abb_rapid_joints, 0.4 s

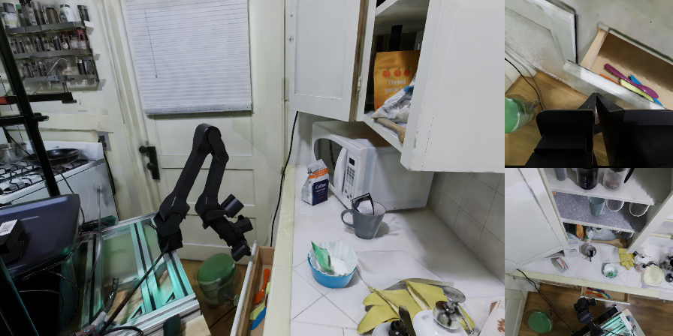R joints 2 123 11 54 16 9, 252 -38 -107, 51 -26 -82, -25 -96 15, 0. Camera -73 -691 510, 45 82 -36, 87 -50 -4
MoveAbsJ [2.2,123.2,11.3,53.6,16.3,9.4], vmax, fine, tool0;
g_MoveTo 0.0;

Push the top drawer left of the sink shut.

MoveAbsJ [-0.5,130.3,13.1,65.1,17.7,8.6], vmax, fine, tool0;
